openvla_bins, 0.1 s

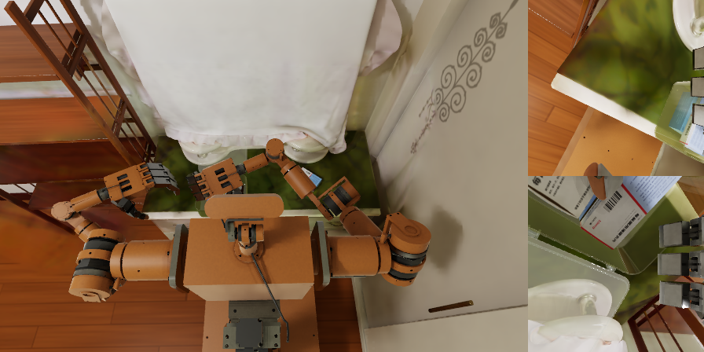R -200 51 1303, 1 -2 100, 89 46 0, 70, tips -131 -46 138, -172 -125 132, -149 -155 129, -124 -179 116. L -461 119 1222, -7 66 75, 24 -72 65, 115, tips -132 40 142, -207 171 112, -182 200 111, -151 224 101. Camera 1270, -2 -48 -87

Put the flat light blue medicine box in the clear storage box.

132 122 121 127 127 138 154 128 128 128 128 128 128 128 128 128 128 128 128 128 128 128 128 128 128 240 128 128 128 128 128 128 128 128 128 128 128 128
